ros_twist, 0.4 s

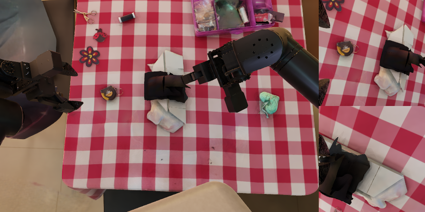R 475 -89 90, 13 39 -91, -39 86 32, 9. L 441 230 165, 10 -53 -85, -98 -18 0, 82. Camera 189 16 995, 22 -1 -98, -7 -100 0

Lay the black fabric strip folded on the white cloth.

right_twist: {linear: {x: 0.000, y: 0.000, z: 0.000}, angular: {x: 0.00, y: 0.00, z: 0.00}}
right_gripper: {position: 0.000}
left_twist: {linear: {x: 0.000, y: 0.000, z: 0.000}, angular: {x: 0.00, y: 0.00, z: 0.00}}
left_gripper: {position: 0.082}
